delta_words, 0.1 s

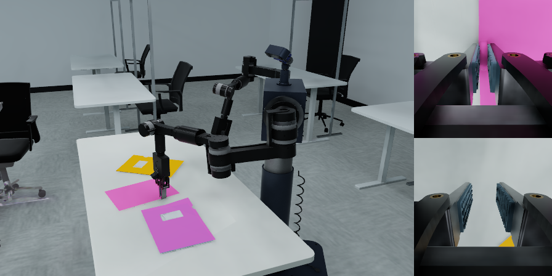R 36 755 1795, -26 95 -20, -74 -33 -59, 27. L -209 843 1525, 1 100 0, -54 0 84, 8. Base. Head 28 54. Camera 860, 0 34 94, 100 0 0

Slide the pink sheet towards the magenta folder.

R right 0 open 2 L right 2 up 1 near 7 cw 2 close 3
